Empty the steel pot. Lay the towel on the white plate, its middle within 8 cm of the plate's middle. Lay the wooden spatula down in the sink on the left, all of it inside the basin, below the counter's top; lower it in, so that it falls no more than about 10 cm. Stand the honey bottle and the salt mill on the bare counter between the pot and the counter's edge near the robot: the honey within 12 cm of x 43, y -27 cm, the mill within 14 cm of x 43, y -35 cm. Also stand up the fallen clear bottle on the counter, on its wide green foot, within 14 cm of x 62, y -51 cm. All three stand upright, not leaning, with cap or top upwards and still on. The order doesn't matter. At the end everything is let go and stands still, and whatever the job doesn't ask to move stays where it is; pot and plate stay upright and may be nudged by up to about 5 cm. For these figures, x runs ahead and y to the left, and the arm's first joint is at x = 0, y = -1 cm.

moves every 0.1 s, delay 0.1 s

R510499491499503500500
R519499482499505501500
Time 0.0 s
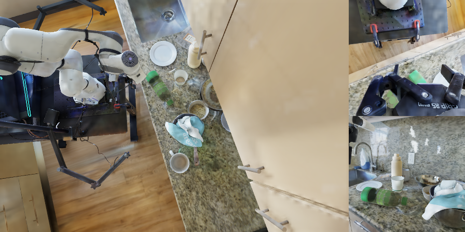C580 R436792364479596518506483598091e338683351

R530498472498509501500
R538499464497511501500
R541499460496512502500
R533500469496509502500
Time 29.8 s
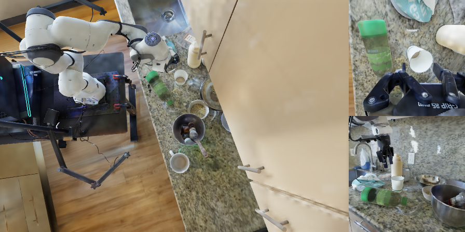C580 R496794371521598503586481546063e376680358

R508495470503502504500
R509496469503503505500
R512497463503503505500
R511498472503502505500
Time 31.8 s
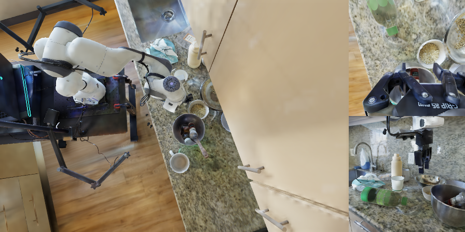C580 R512793316514599500596486524063e394686347

R517504471504501503500
R518504470504502503500
R520504464505503504500
R517504473505501503500
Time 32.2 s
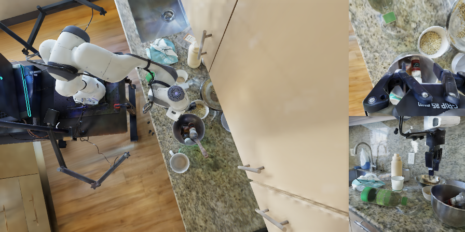C580 R515793305513599499597487519063e400689344

R518505471505501503500
R519505469505502503500
R521505464505502503500
R518504473504501503500
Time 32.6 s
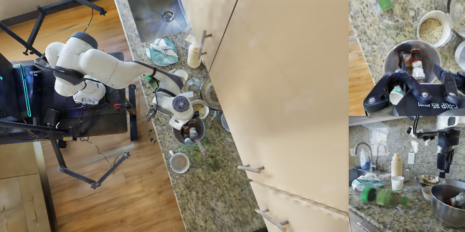C580 R519794294512599499598489514063e406692341

R518505475504501502500
R518505478505500502500
R517504480505500502500
R515504481505500502500
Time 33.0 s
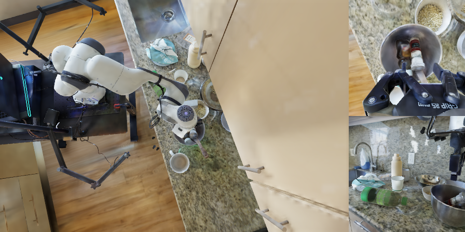C580 R522795285511599499599490511063e411697337

R513504484505500502500
R511504491505499502500
R510503494505499502500
R509503496505498501500
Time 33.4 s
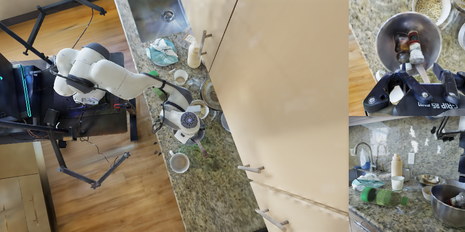C580 R524795280510600499599491508063e414700335

R509502496505498501500
R508503496505498501500
R507503495504498501500
R507503496504498501500
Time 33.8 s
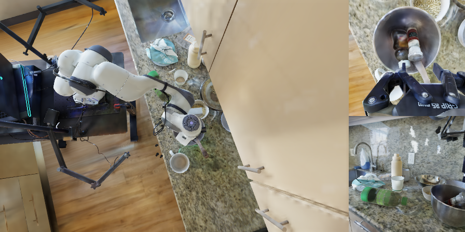C580 R526795277510600499599491507063e416702333

R506503499505498501500
R504503502505498501500
R504503504505498501500
R503502505505497501500
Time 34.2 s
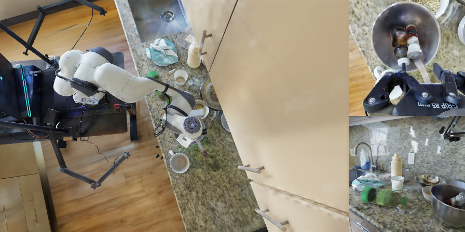C580 R526795275509600499599491507063e417703333

R503502506505497501500
R503502506505497501500
R503502504504498501500
R502502502
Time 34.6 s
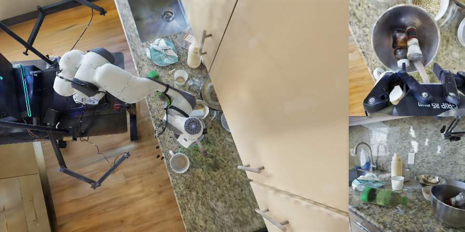C580 R527796277509600502599491508063e418704332

R502502501
hold
hold
hold
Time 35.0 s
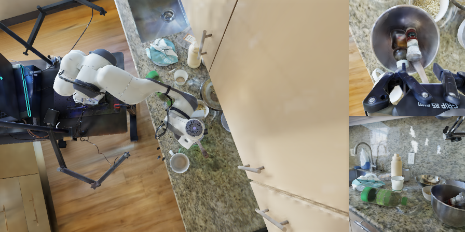C580 R527796277508600503599492509063e418705331

R499499501
R498499501
R498499500
R498499500
R498499501
R498499501
R499499501
R499509501499501502500
R500519502498502504500
R500530502497503506500
R502539501496504508500
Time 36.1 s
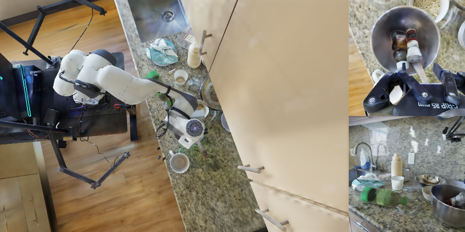C580 R527799278506600504599493508063e420707331

R503538499496504507500
R504533496496503505500
R505527494495503503500
R505523492495502502500
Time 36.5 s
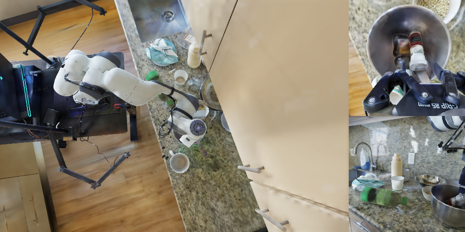C580 R526810279501600505600499506063e423710331

R506520491495502501500
R507519491495502500500
R507519491495502500500
R507519492495501499500
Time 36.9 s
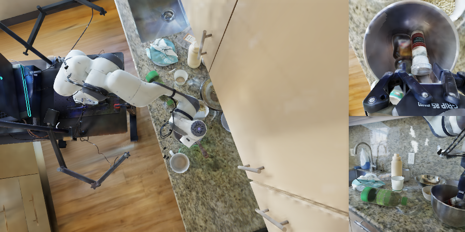C580 R526815279499600505600500506063e424712330

R507514492495501499500
R507509492495501499500
R506505493495501499500
R506503493495501499500
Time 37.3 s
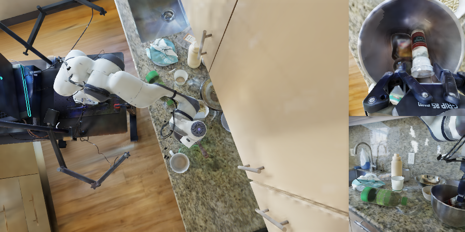C580 R526817279499600505600500506063e425714330

R506503493495501499460
R505503494495501500460
R504504495496501500460
R502504497497501501460
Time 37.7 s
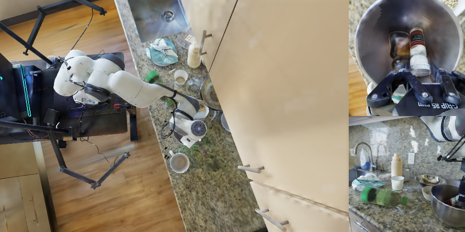C580 R527817278500600502600500506047e426714330

R502504497498501500460
R501504497499501500460
R501504497500500500460
R501504498
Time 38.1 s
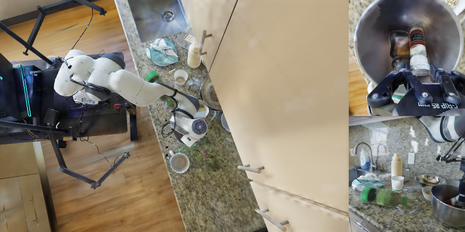C580 R527817278500600500600500505047e426714331

R501504498
R501504498
R501503499
R499491500496500500490
R497479502492500500490
R492459504486500499490
R486440509481500499490
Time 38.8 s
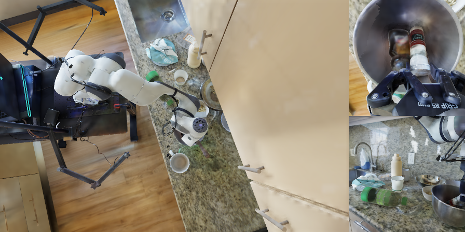C580 R529816276500600493600501505047e425712334

R474428513478500498490
R463423518478500498490
R462442519486500498490
R455451518487500499490
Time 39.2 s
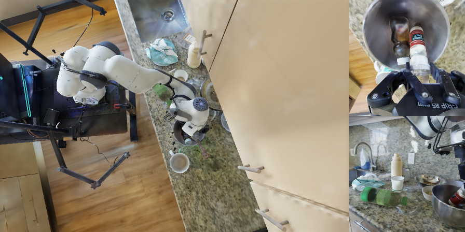C580 R528798277501594467600501505047e420704343

R450456514485500499490
R447454512481500498490
R445452516480500498490
R449456518483499498490
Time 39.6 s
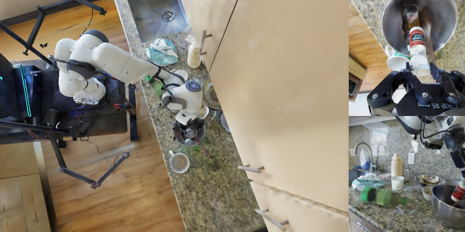C580 R519786277501585447600501504047e411695349

R453462518487499498490
R461474514494500499490
R468483509
R474488506
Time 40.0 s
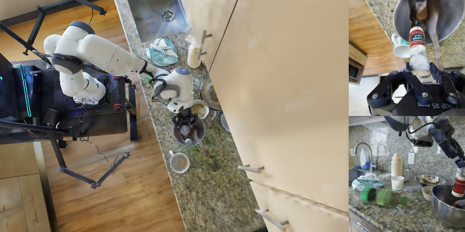C580 R512779280504577437600499506047e402689352

R478490504
R481490504
R484490504
R489489504
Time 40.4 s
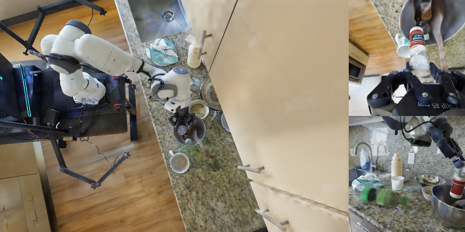C580 R508779281502578437600501505047e399687352

R494491503
R497495502
hold
R502502499
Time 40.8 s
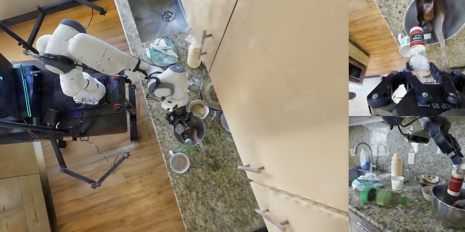C580 R506776282503578438600500504047e395686351

R503502499
R504502498
R504501498
R504501498
R504501498
R504501498
R504501498
R504500498
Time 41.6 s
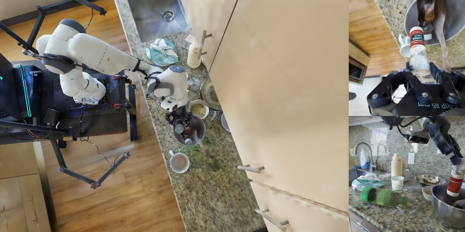C580 R506777282502578438600501504047e395686351

R504499498
R503499499
R502499499
hold
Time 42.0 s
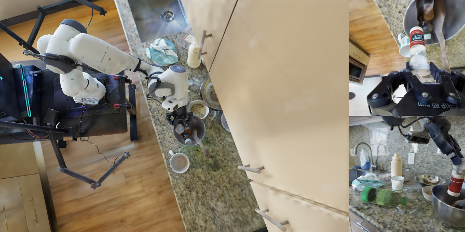C580 R507777281503578437600500505047e396686351

hold
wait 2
R489500498499499500490
R478500496
R464502495499500499490
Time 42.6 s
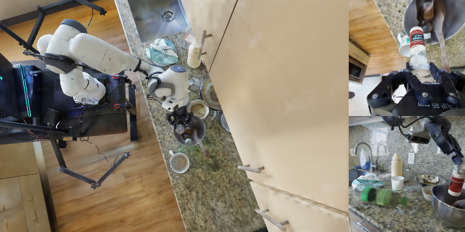C580 R506776280502577436600501505047e395685351

R451504496499500498490
R449503500
R449512503501500496490
R451520505501499496490
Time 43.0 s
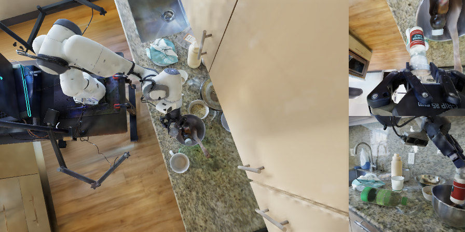C580 R495778276501575433600503504047e389683350

R454525506501499496490
R463535507502499496490
R472542508502500496490
R479543508502500496490
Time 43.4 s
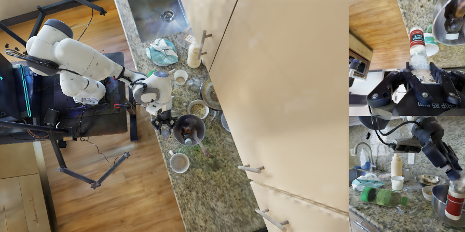C580 R485786276502574433600503505047e384682348

R486546507502500497490
R492547505502500497490
R496545504502501497490
R498534503
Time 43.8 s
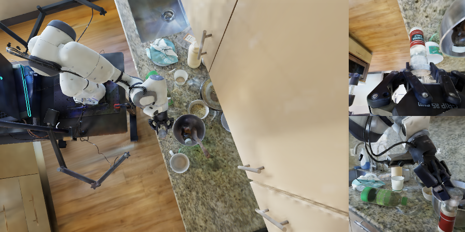C580 R482799277503575433600502506047e387683348

R498529502
R499524502
R499521501
R498517501
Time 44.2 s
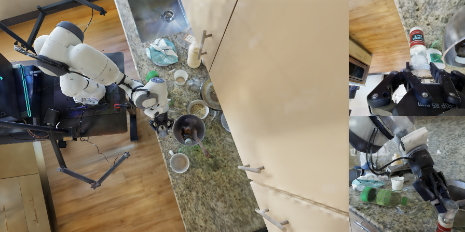C580 R482806277502575434600502506047e393685348

R498514501
R499513501
R499512501
R499509501
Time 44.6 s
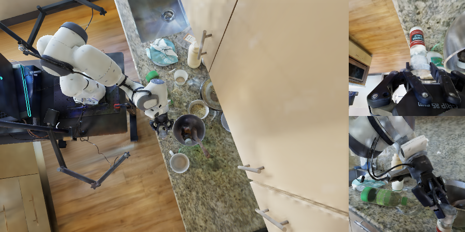C580 R482810277502575434600502506047e395686349

R499509501
R499509500
R500510500
R500508500501501498515
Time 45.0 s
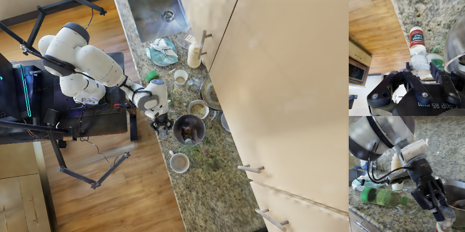C580 R482812277502575434600502506047e397686349

R500506500500501498515
R500503500500501497515
R500503501501501497508
R499504502
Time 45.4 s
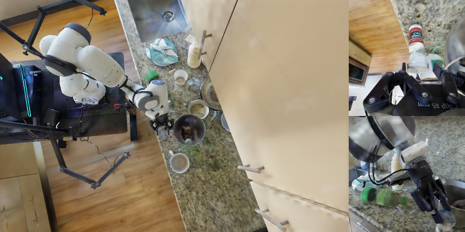C580 R482812277503574433600502506063e398687349

R498504502
R498504502
R497504502
R497504502
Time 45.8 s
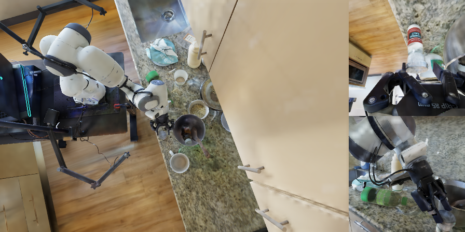C580 R483813277503575434600500505063e398687349

R497503502
R497501501
R498500501
hold
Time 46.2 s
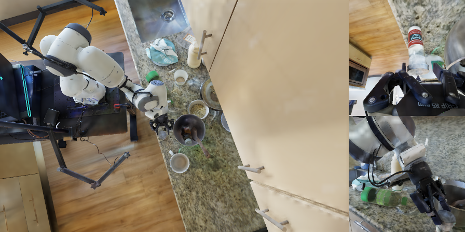C580 R482814277503575434600500505063e398687349

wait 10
R499488508
R499478515
R512470518503499505500
R524465518507499511500
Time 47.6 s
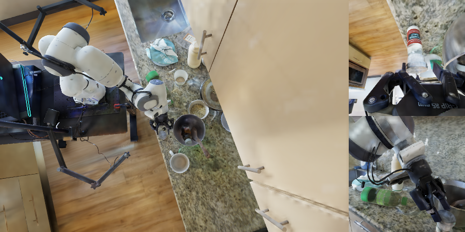C580 R483810279505576435600498505063e396686349

R535473510511498515500
R545483499512497516500
R544495492512497515500
R546504485514496513500
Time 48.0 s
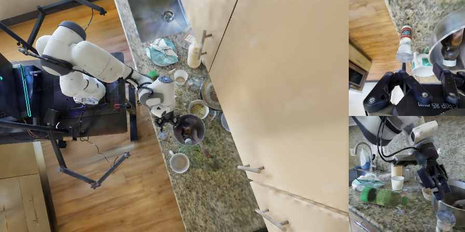C580 R492800282498583445599508508063e397687349

R549509483517496512500
R542511485514497510500
R543509485517496507489
R542509487520495504489
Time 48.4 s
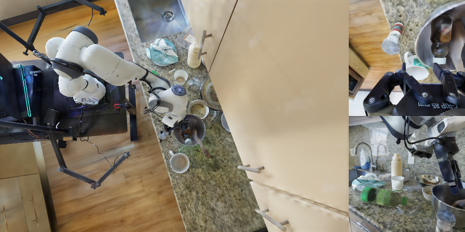C580 R503799276494590458598513513059e405691346

R534509493517496503493
R531507491518496501500
R529508495518496500500
R527508498518496499500
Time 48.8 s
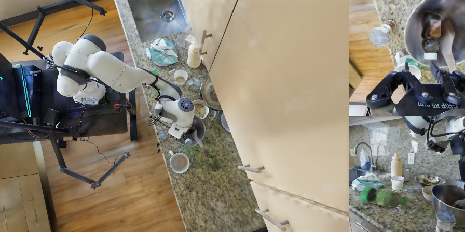C580 R510798271497596473598508517052e411696341

R525508498517496498500
R522509500516496497500
R520510502515496497500
R519511504514496498500
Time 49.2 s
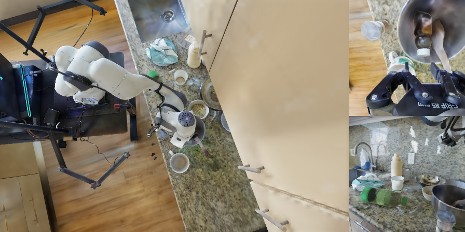C580 R514796267502599485598501520052e413698336

R516511506512496499500
R516511507512497498500
R516511507513497497500
R516511506514497497500
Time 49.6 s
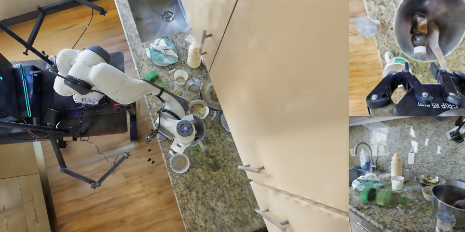C580 R516796265507600493598495521052e413700332

R513511507511497498500
R512512508509497500500
R511513512507497501500
R512513514506497501500
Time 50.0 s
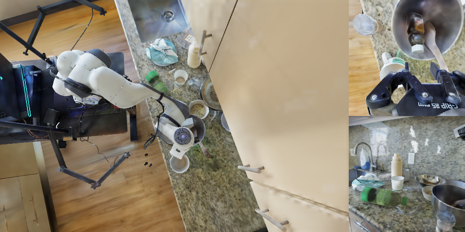C580 R517795263509600498597492521052e413701330

R511513514506497501500
R510513513506498501500
R508511509504498501500
R506508504
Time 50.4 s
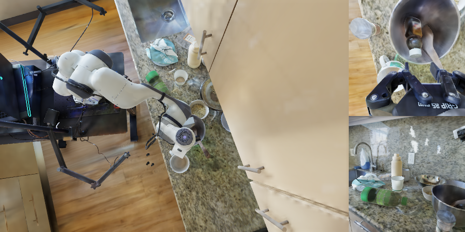C580 R519797266509600502597491523052e415703329

R503504501
hold
R499498500
R498497501
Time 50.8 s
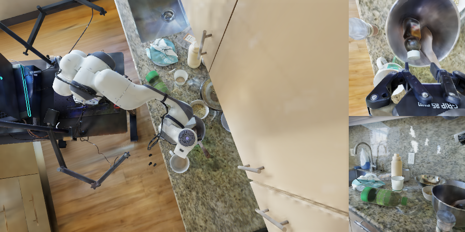C580 R520799266508600503597491523052e416704329

R498498501
R498499502
R498499502
R498499502
R498499502
R498499501
R497499501
R498509504499503506500
R499519508497505511500
R502530509495507516500
